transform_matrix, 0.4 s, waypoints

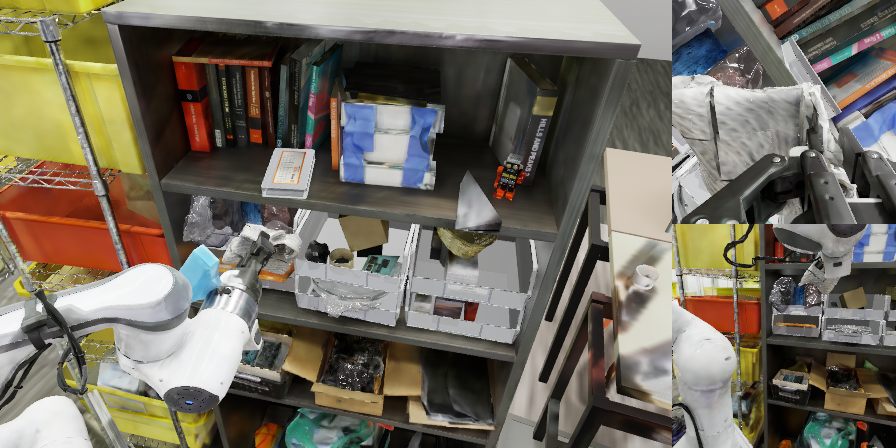R 447 -27 389, 80 60 0, 36 -47 80, 20. Camera 67 -619 959, 55 57 -61, 71 -70 0
matrix: -0.484 0.361 0.798 0.447 0.643 -0.472 0.603 -0.027 0.594 0.804 -0.004 0.389; gripper: 0.020

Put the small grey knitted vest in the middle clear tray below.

matrix: -0.395 0.421 0.816 0.490 0.500 -0.647 0.576 -0.082 0.770 0.636 0.045 0.383; gripper: 0.000
